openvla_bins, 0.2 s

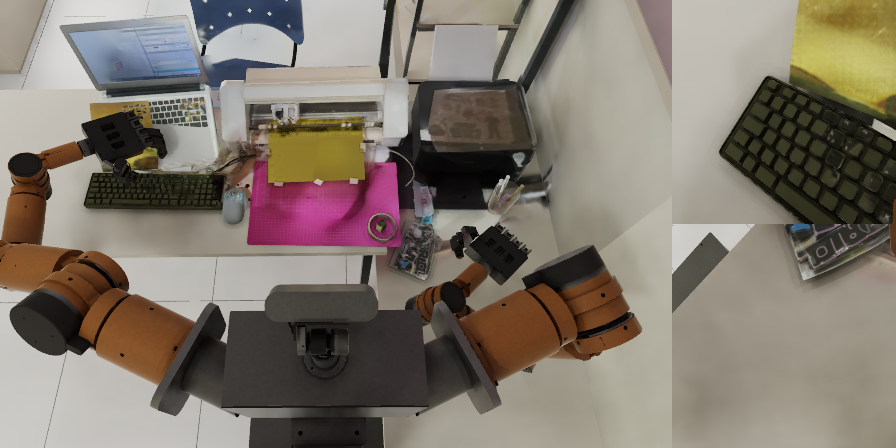R 392 87 1359, -34 37 87, -94 -8 -34, 86, tips -96 -67 155, -129 -155 153, -105 -176 150, -37 -90 43, -19 -109 34. L -595 -183 1438, -17 46 87, 29 -82 49, 88, tips -96 66 155, -129 156 151, -108 179 145, -37 90 43, -18 109 35. Camera 1391, -1 -43 -90

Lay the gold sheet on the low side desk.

128 128 128 128 128 128 145 128 128 128 128 128 128 128 128 128 128 128 128 128 128 128 128 131 110 128 130 122 147 128 128 128 128 128 128 128 128 128 128 128 128 128 128 128
